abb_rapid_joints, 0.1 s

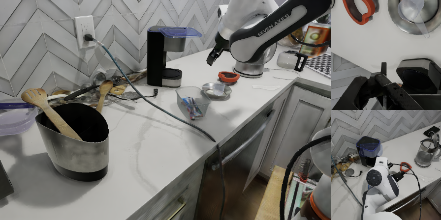R joints -44 -16 12 -143 -28 166 -8, 491 -314 180, 42 -49 -76, 11 87 -49, 64. Camera 158 514 455, 48 -71 -52, -81 -58 5
MoveAbsJ [-44.4,-16.3,11.5,-142.9,-27.5,165.6,-8.3], vmax, fine, tool0;
g_MoveTo 63.8;

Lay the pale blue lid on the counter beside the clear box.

MoveAbsJ [-61.5,-21.6,31.1,-142.7,-53.4,165.0,18.7], vmax, fine, tool0;
g_MoveTo 64.5;
